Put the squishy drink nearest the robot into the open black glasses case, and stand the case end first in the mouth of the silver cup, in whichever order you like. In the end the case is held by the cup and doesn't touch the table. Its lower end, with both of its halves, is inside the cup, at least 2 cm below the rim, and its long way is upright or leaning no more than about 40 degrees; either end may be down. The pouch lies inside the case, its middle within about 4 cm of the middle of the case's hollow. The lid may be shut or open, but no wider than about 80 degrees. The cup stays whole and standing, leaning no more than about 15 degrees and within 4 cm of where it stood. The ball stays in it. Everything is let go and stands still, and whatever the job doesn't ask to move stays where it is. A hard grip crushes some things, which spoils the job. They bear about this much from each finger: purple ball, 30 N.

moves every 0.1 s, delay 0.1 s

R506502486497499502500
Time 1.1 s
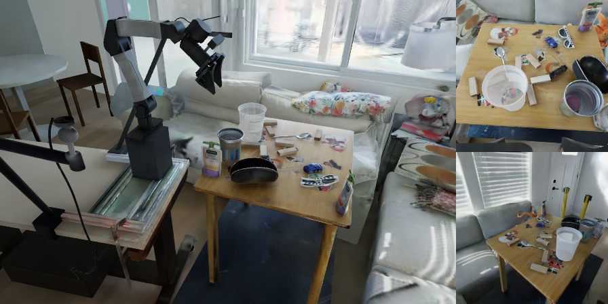C533 R493603519571568480471502404074

R511504472493498504500
R516508461490496507500
R512513471493496508500
R511515471493495508491
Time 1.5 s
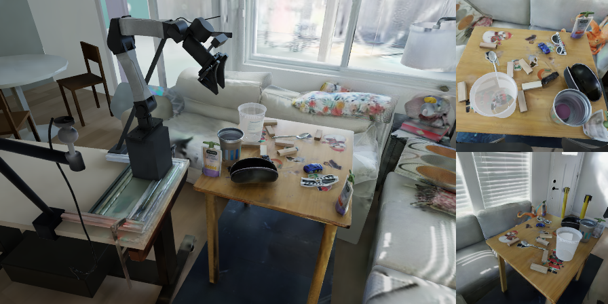C533 R497603510569568475471494404074

R512513466492494507491
R514513458490494508500
R510514470493495508500
R509514470493494508500
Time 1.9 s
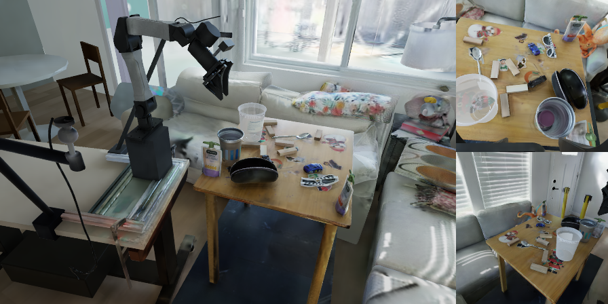C533 R500604500567569471474485405066

R510512465493494507500
R512513456491494507500
R509515469494495507500
R509516470494494507492
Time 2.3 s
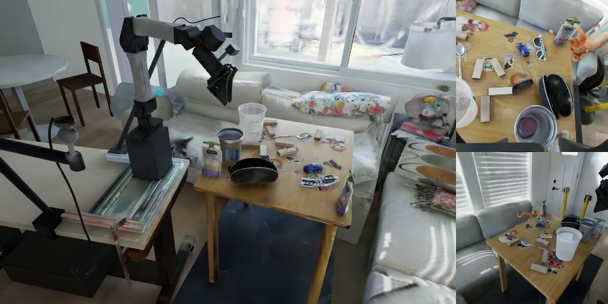C533 R503606488564570467479475406066

R510514466493493507492
R512514457491493507500
R508515468494494507500
R509519470494494508500
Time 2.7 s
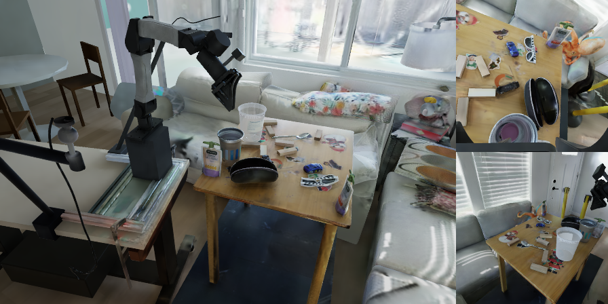C533 R506606479563569464483467407058

R511521467493493508500
R513524459492493509500
R508524469495494508500
R508527470495494508492
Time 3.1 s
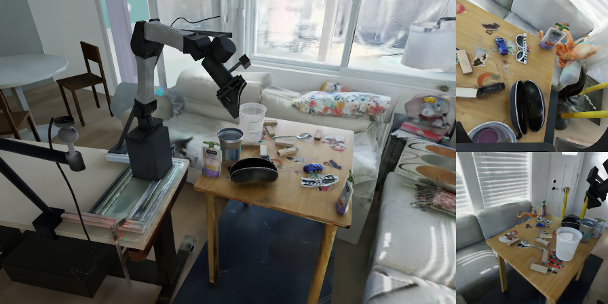C533 R510609468561569461490459410058

R510527468494493508492
R512529464493493509500
R507530471495494509500
R505530476496494508495
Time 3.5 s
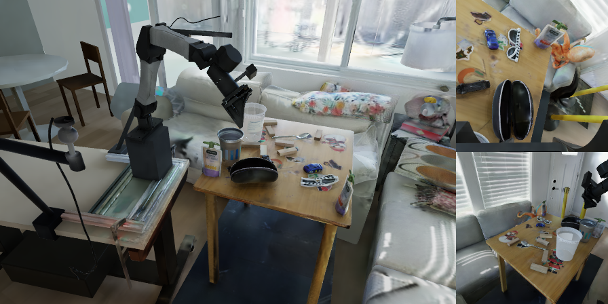C533 R513613459560569459497452413050

R505526478496495507495
R505524479497496506500
R503525481498496506500
R502525484499497506500
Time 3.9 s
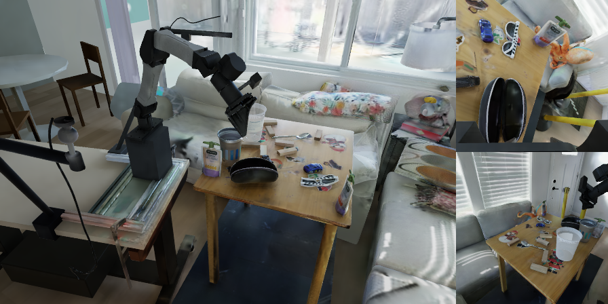C533 R515617453559569458503447415044

R501524486499497506500
R501523487499498505500
R501522487500498505500
R500523487500498505500
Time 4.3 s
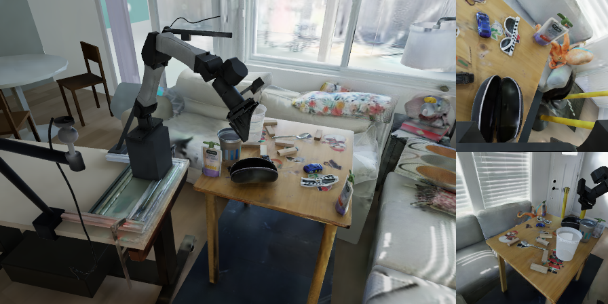C533 R517619450558570458506445417044

R500523487500499505500
R499523490501499505500
R499521493501499504500
R498519494501500504500
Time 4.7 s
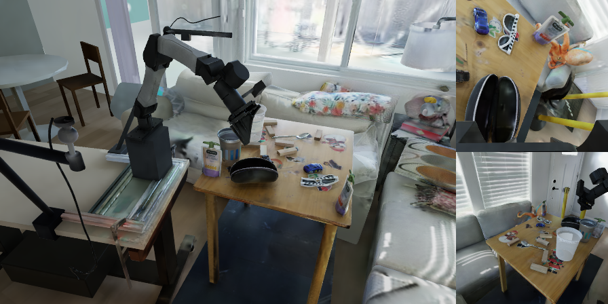C533 R517621448557570458508444418044

R497518494502500503500
R497519495502500503500
R497519495502500503500
R498517496502500503500
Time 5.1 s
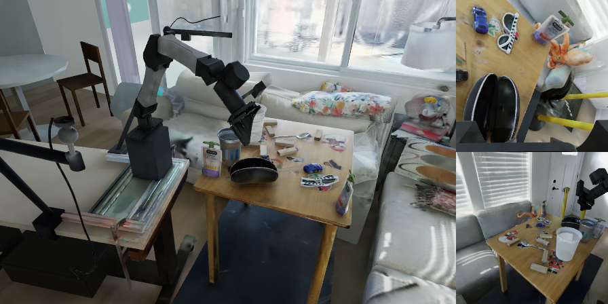C533 R517622448557570457508443418044

R498513499502500503500
R499507501
hold
hold
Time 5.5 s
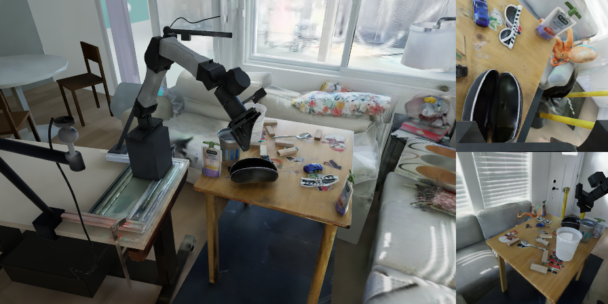C533 R517626447555572458509445417044

hold
R511509500499500500495
R523518499497499500495
R526521499497499500500
R524526500497500501496
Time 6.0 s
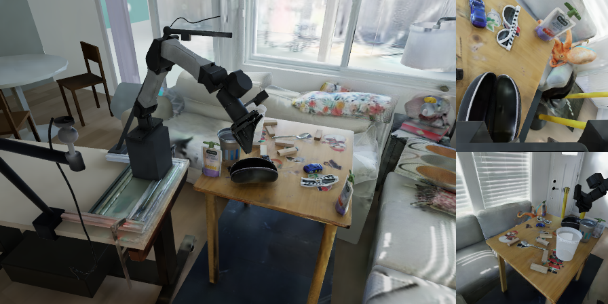C533 R520629445556571458509444418038

R522521498497500500495
R519516495496501499500
R515512495496501499500
R511507497497501500500
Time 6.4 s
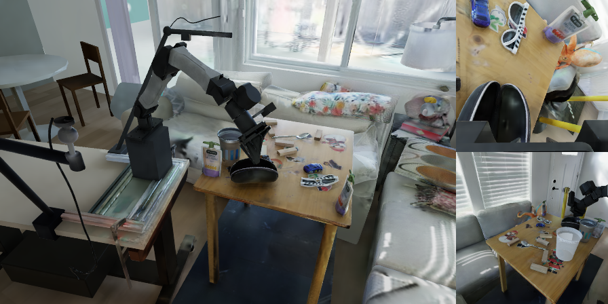C533 R525637445556571458511443419033

R509506497
R509504497
R507505497
R507506496
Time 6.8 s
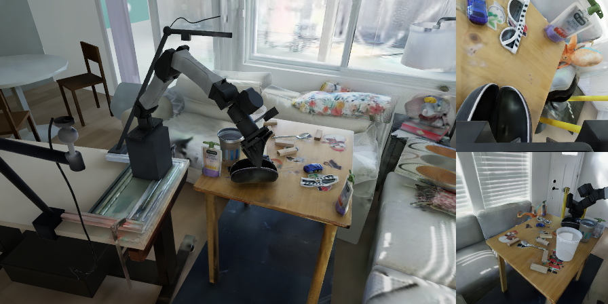C533 R527641443556571457511443419033

R506507496
R506507496
R506506497
R506503498
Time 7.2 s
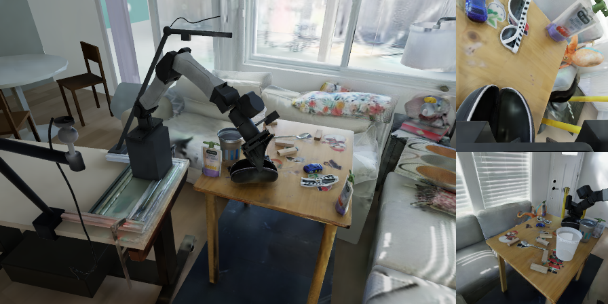C533 R528643443556571457511442419033

R505500499
R505498499497500499500
R505497499497500499500
R504498500
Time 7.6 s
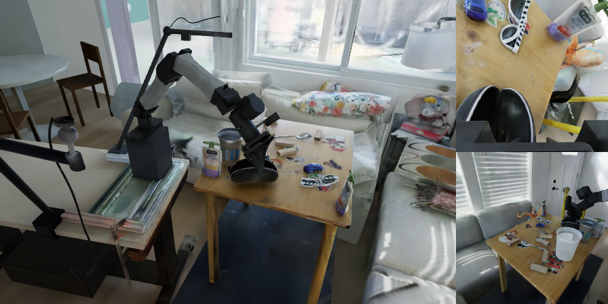C533 R528644442556571457511442419033

R503500501
R502500500
hold
hold
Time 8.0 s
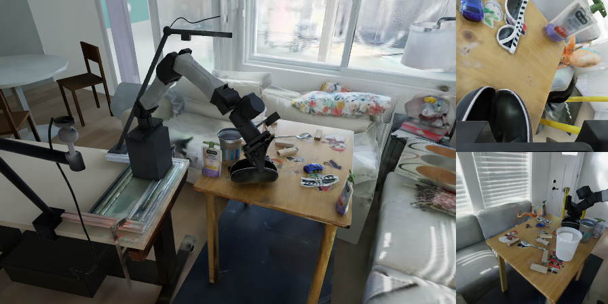C533 R528643442556570455510441420033

R501502501
R501502502
R501502502
R501502501
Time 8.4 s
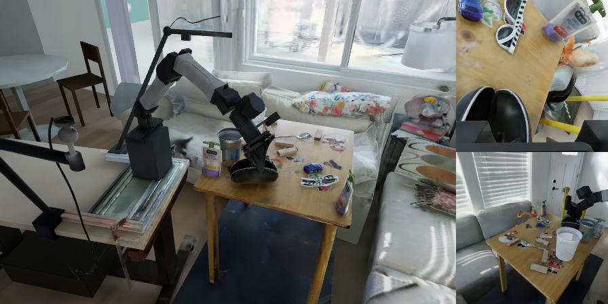C533 R529643442556569455510440421033

R500502501
hold
hold
hold
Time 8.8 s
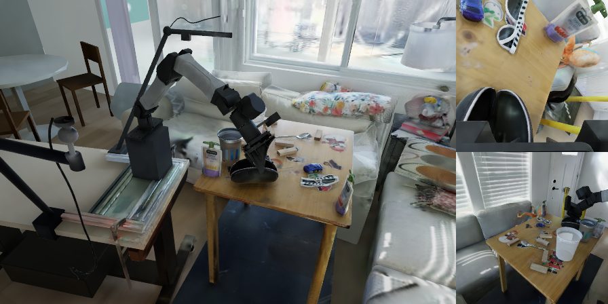C533 R529643442556570455511440421033

R499500500500500500466
R499500500500500500466
R499500500500500500481
R499501500501500500495
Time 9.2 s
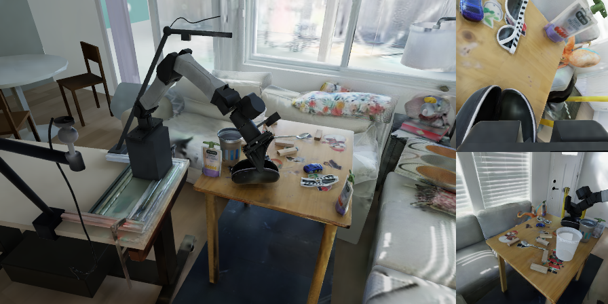C533 R529643442556570455510440421005

R499500500500500500495
R500500500500500500495
R499501501
R499500500
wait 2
R500478492500503494495
R502455483498506488495
R503439476501509482495
